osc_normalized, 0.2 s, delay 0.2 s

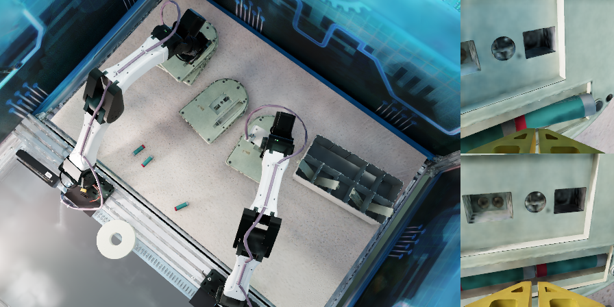R 461 -136 55, 24 3 -97, 96 12 25, 0. L 575 268 87, 47 -4 -88, 86 -19 47, 0. Camera 138 -195 1281, 17 13 -98, 62 -79 0

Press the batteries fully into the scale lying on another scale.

[0.011, -0.003, 0.029, 0.002, -0.008, 0.000, 1.00, 0.000, -0.001, -0.002, -0.027, -0.004, 0.030, 1.00]
